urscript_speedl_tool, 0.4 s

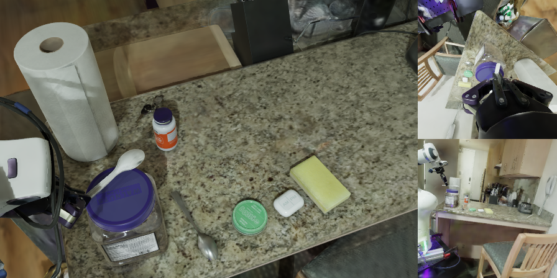R -203 564 293, 30 89 34, -76 1 66, 9. Camera 784, -1 81 58, 100 1 0

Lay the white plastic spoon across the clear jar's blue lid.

speedl(in_tool([0.023, -0.024, 0.016, 0.00, 0.00, 0.00]), a=5)
rq_move(255)
